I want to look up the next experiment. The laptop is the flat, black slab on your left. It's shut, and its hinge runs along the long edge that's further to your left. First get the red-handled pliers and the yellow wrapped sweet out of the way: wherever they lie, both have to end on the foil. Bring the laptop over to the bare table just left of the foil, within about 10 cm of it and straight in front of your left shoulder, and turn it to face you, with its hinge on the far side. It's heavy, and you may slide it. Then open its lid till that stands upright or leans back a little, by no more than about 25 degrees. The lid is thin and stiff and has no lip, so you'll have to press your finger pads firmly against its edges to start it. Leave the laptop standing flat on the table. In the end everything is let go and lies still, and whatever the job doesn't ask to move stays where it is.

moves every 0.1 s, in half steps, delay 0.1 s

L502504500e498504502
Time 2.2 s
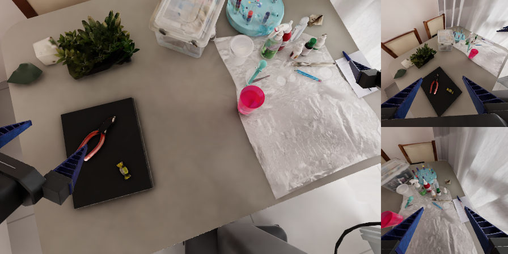C575 R603628328487558580599501516104e612624223 L446600277532560574592498461103e446557165

L504516504498502496500e491514507
L511530507495504492500e482528519
L517546512491508491500e473540530
L525560516487512489500e468548541
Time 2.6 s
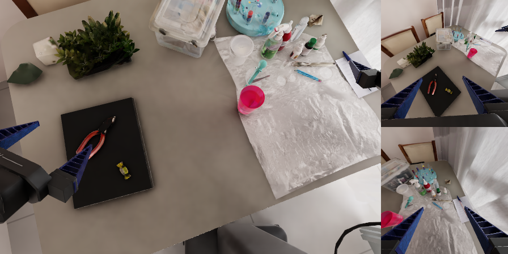C575 R603628328487558580599501516104e612624223 L448604278536561571591494460103e444561167

L532570521483514488500e465554553
L538578523481516490500e464558563
L542584524479518492500e466558573
L542590524474520498500e467554583
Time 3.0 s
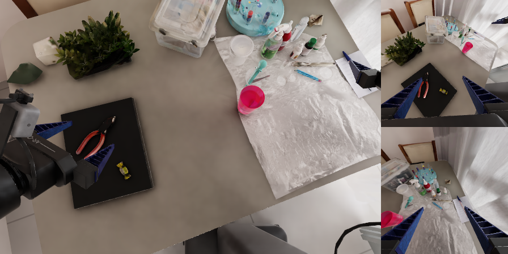C575 R603628328487558580599501516104e612624223 L455622282548567556585480451103e436573181

L540588522472522504500e470546594
L532584521469522509500e473536600
L518578520468520517500e479526603
L502570518470520523500e483516603
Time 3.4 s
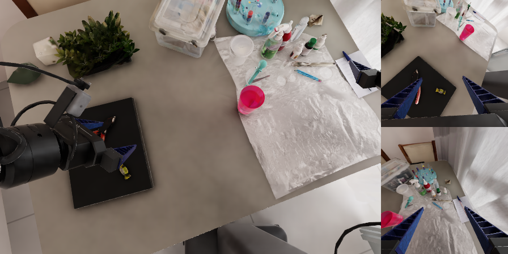C575 R603628328487558580599501516104e612624223 L461640286549581532579475444103e431580200

L484558517471518530500e487504599
L466546519475512534500e492494592
L454530520477508536500e497488584
L442518519481506538500e499482576
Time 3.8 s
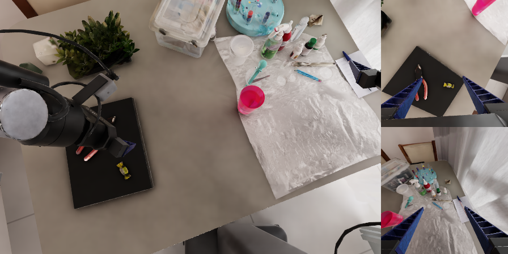C575 R603628328487558580599501516104e612624223 L455650289530595511579482441103e429580218

L438504521485504537500e500478564
L438496519487500533500e501478554
L444490517491498529500e502480542
L457488512494498522500e502484528
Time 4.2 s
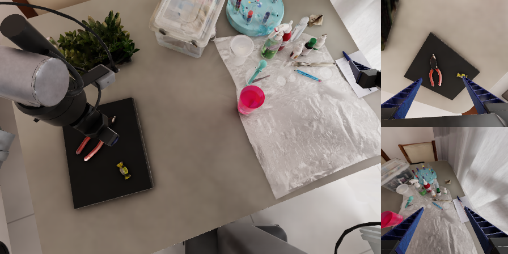C575 R603628328487558580599501516104e612624223 L443650293506600502581497442103e429577229

L475492506497500512500e501490516
L488496503e499496506
L496500500
hold
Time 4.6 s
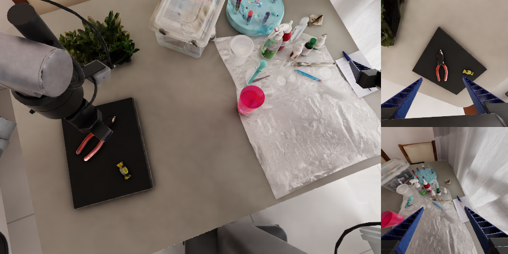C575 R603628328487558580599501516104e612624223 L440649294501600501581500442103e429576232

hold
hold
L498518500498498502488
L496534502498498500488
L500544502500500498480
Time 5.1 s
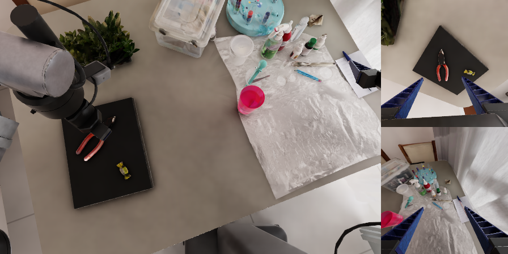C575 R603628328487558580599501516104e612624223 L439653294500600500581500442093e430577233

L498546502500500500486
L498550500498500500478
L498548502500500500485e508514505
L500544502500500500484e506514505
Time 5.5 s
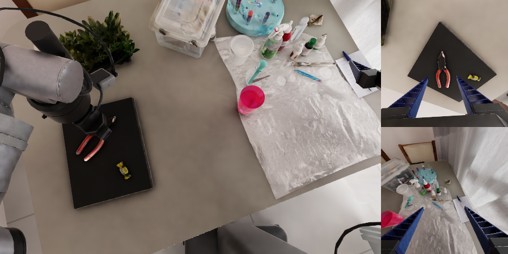C575 R603628328487558580599501516104e612624223 L439662295500600501581500442067e431581233

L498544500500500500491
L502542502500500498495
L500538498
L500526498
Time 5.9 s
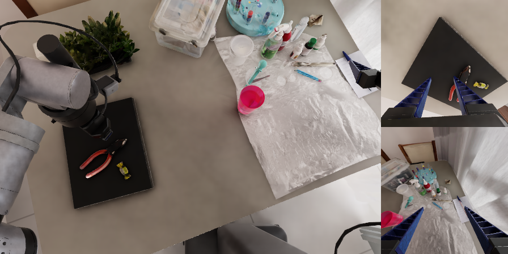C575 R603628328487558580599501516104e612624223 L438669295500600501581500442059e433584234

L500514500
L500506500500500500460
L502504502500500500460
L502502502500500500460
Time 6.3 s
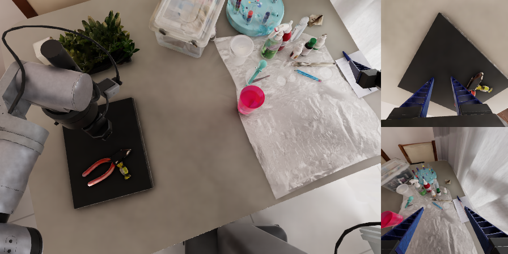C575 R603628328487558580599501516104e612624223 L438672295500600500581500442036e433586234

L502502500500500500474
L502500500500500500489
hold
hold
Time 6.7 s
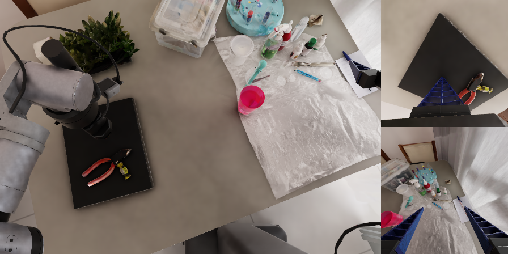C575 R603628328487558580599501516104e612624223 L438672295500600500581500442000e433585234

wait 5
L502488498500488500514
L503474494500478500509
L503456490500466500519
L503446484500456500513
L512446475502450500519
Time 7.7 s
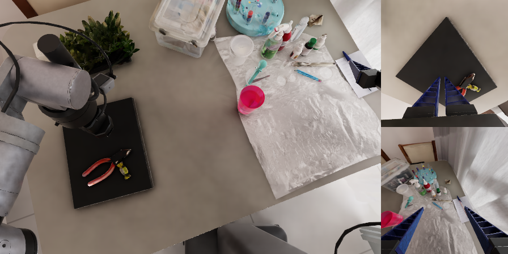C575 R603628328487558580599501516104e612624223 L440666293501600500592499460017e432584232

L517450463502444502513
L526462450500442502512
L531472442500442500506
L536480433500444500507e485472446
